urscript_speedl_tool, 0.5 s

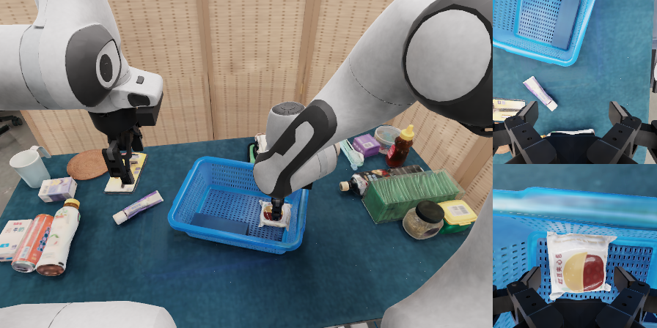R 87 680 541, 0 100 0, -15 0 -99, 85. L -227 415 435, -1 100 4, 5 4 -100, 85. Camera 737, 0 69 72, 100 0 0

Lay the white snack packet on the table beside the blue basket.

speedl(in_tool([0.000, 0.001, 0.040, 0.00, 0.00, 0.00]), a=5) # right
rq_move(1) # right
speedl(in_tool([0.000, 0.000, 0.000, 0.00, 0.00, 0.00]), a=5) # left
rq_move(0) # left
